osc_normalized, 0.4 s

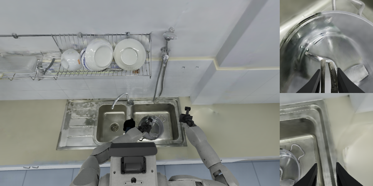R 544 -438 178, 63 -11 -77, -17 -99 0, 27. L 531 -146 -57, 46 -43 -78, -62 -78 6, 24. Camera 44 -11 1518, 48 -3 -88, -2 -100 2

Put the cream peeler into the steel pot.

[0.000, 0.000, 0.000, 0.000, 0.000, 0.000, 0.38, -0.007, 0.008, -0.332, 0.002, 0.022, 0.020, 1.00]
